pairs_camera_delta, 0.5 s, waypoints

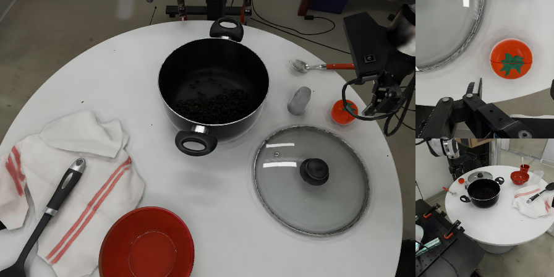R 342 -89 589, 0 46 89, 6 -89 46, 80. Camera 560, 0 -46 -89

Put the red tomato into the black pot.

position x=+4 y=+29 z=+45 rotation rx=+0.1 ry=-0.2 rz=-0.4 grip=+8
